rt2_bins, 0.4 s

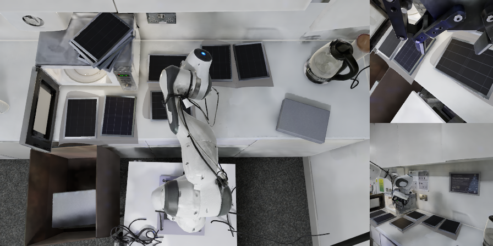R 392 51 219, -22 34 -91, 56 -73 -41, 88. Camera -14 3 1410, 25 -1 -97, 3 -100 2

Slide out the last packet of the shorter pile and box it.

0 194 36 129 109 109 88 0
